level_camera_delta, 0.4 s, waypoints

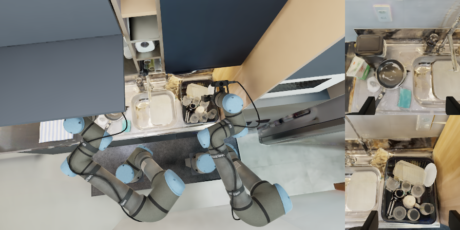R 229 953 362, -5 88 47, 99 0 12, 88. L -409 942 285, -7 87 50, 99 0 14, 88. Camera 1572, 0 97 25, 100 0 0

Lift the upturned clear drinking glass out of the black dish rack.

R495536520495515505500
